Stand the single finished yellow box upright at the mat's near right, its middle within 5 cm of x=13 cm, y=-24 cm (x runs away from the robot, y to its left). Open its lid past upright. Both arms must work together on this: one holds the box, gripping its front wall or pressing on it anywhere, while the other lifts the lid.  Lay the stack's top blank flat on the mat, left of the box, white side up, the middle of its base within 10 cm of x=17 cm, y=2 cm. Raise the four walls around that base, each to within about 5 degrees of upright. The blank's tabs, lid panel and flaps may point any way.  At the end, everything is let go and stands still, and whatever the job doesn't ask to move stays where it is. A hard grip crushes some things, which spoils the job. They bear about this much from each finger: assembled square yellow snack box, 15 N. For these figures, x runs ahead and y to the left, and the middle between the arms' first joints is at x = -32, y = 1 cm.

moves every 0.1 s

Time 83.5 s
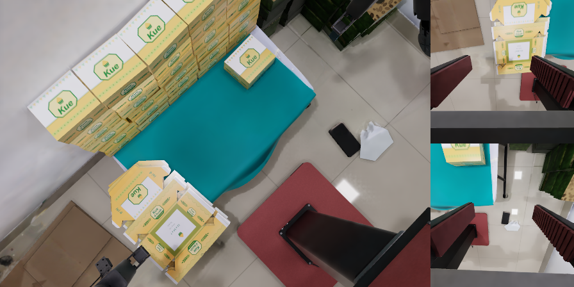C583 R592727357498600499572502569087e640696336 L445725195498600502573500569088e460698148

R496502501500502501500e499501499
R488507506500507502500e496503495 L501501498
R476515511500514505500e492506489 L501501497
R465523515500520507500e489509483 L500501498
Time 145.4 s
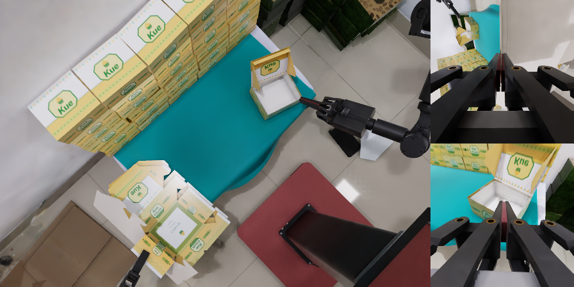C583 R575776318423547544551501586000e647688343 L451753196535557574460581456001e460657075

L510500511498500501499
L509499511
L509500510499501501499
L508500511499501501499
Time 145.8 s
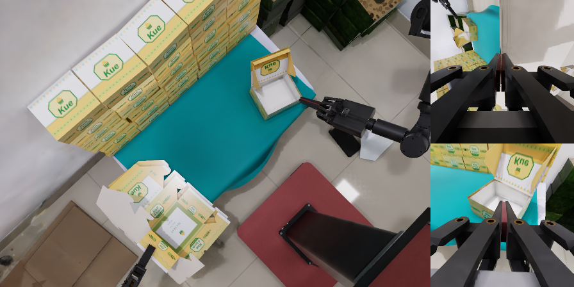C583 R575776318423547544551501586000e647688343 L455753200535560572459579454001e458656076

L508500512499500502499
L509500513498500502499
L509500512
L508500512499500502499
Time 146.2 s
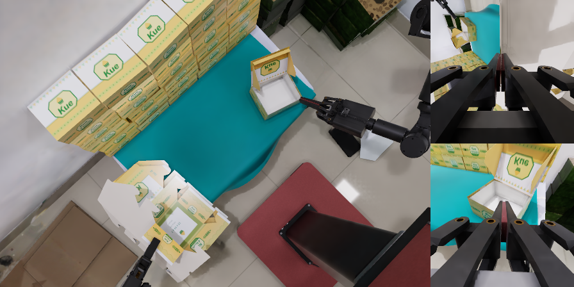C583 R575776318423547544551501586000e647688343 L458753205533562571458577452001e456655078

L508500512498500502499
Re493499499 L508500512
R499500499e492499499 L508500512499501502499
R498500498 L508501512498500502499
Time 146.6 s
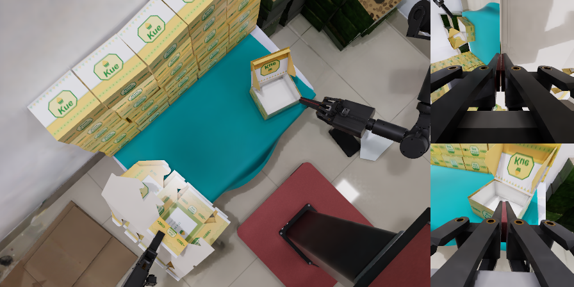C583 R575776318423547544551501586000e646688343 L461754210532564569456575450001e453654081

R498500498 L508500512
R499500498 L508500512499501502499
R499500497 L507501512
R498500498 L507500513498500502499
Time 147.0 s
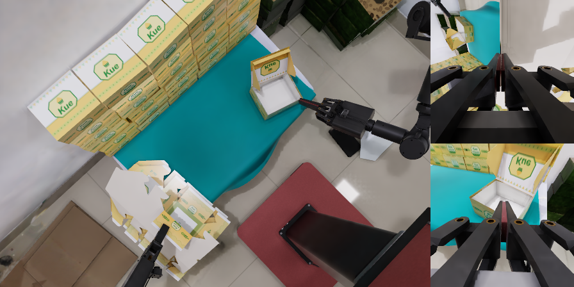C583 R574776317423547544551501586000e645688342 L464754215531567568455573449001e450652085

R498500498500499499500 L508500513
R499500497 L508500512498501502499
R499500497 L508501512498501502499
R498500497 L507501513498501503499
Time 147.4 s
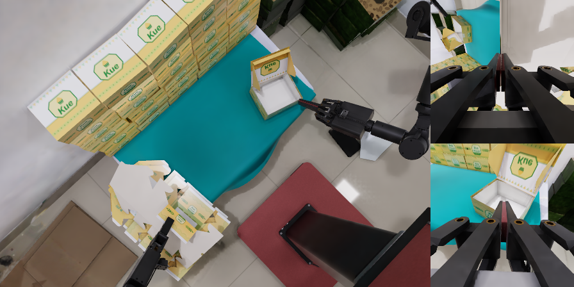C583 R574777316424547544550501587000e645688342 L468755220529570566454570446001e445650091

R498500498 L507501512
R499500498 L507500513499501503499
R499500498 L507501513498500503499
R498500497e491498499 L507500513498501503499
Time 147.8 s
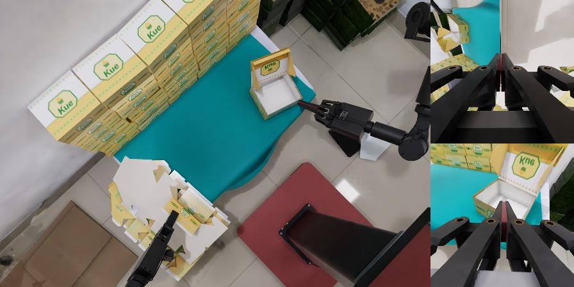C583 R573777315424547544550501587000e644688342 L471756225527572564452567444001e440646099

R498500497e490498499 L507501512498501503499
R498500497 L507501513498501503499
R499500498499499499500 L506501513498501503499
R499500498 L506500514498501503499
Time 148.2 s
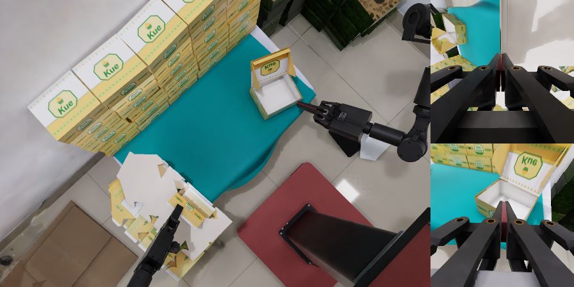C583 R572776314424548543549501587000e642688341 L474757229525576560451564440001e435642110

R498500498 L507500514499501504499
R498501497 L506500515499502505499
R499500497 L505500515499502505499
R499500498 L505499516499503505499
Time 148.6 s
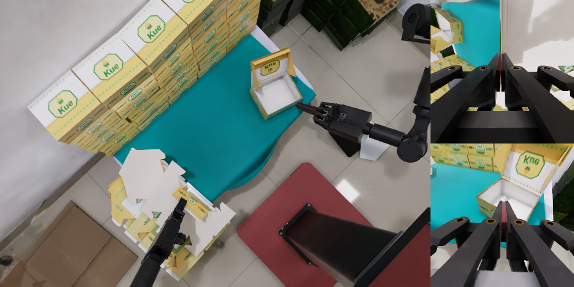C583 R572777313424548542549501587000e642688341 L476758234521579558449559438001e431638122

R499500498 L507500515498503505499
R499500497 L509502514497501504499
R498500497 L510502514498502504499
R498500498 L509503513498502503499
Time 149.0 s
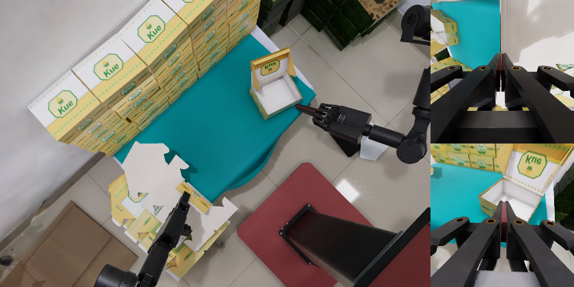C583 R571777312424549542549501587000e641688340 L480760239518582554445554436001e431642129

R499500498e491498498 L509503513497501503499
R499501498e491498499 L509503513497500503499
R498500497500499499500 L510502513497500503499e502518517
R498500497 L510503512497500503499e503518518
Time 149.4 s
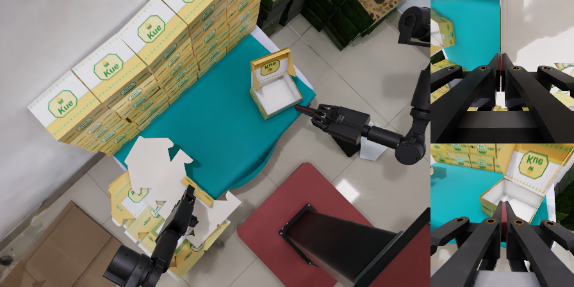C583 R571777311424549542549501587000e639688340 L483761244514585550443548433001e431648137

R499500498 L509505511497500503499
R499500498 L509505512496501503499
R499500498 L509504513496500503499
R499500498 L510503513496500503499
